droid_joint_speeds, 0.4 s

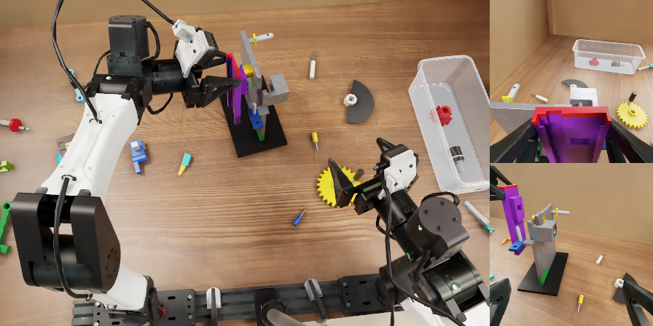R joints 21 9 18 -17 0 0, 218 -167 240, 93 34 -14, 35 -94 0, 95. L joints -8 95 74 -19 62 36, 387 47 274, 24 -93 -29, -97 -25 1, 53. Camera -41 47 891, 37 -2 -93, -8 -100 -1

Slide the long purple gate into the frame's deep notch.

[0.00, 0.00, 0.00, 0.00, 0.00, 0.00, 0.00, 0.00, 0.00, -0.02, 0.06, 0.01, -0.03, 0.87]
